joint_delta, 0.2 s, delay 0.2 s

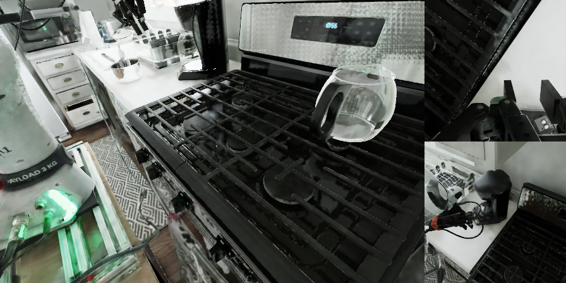R joints 26 -2 20 -121 -23 111 24, 417 303 258, 19 -33 -92, -49 79 -38, 30. Camera 125 -504 361, 43 67 -61, 79 -61 -12

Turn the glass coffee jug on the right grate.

R448491452432393469376508
